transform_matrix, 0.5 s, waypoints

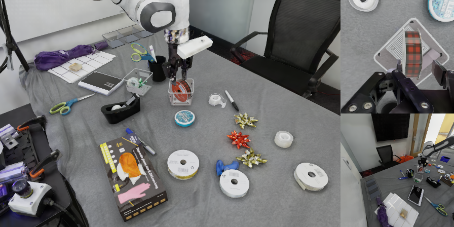R 710 -108 107, 0 -2 -100, -100 -8 0, 52. Camera 265 -721 615, 40 62 -67, 81 -58 -6
matrix: 0.080 -0.997 -0.002 0.710 -0.997 -0.080 -0.022 -0.108 0.022 0.004 -1.000 0.107; gripper: 0.052

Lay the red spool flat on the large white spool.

matrix: 0.106 -0.994 0.000 0.716 -0.994 -0.106 -0.034 -0.110 0.034 0.004 -0.999 0.101
